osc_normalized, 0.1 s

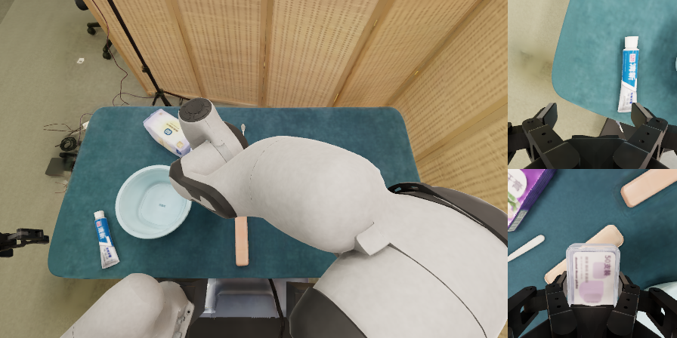R 430 113 141, 0 0 -100, -91 42 0, 54. L 152 586 204, 0 0 -100, 42 -91 0, 85. Camera 152 -23 857, 37 2 -93, 6 -100 0

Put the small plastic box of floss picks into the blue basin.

[-0.039, 0.079, -0.001, -0.006, -0.001, -0.016, 0.67, 0.000, 0.000, 0.000, 0.000, 0.000, 0.000, -1.00]
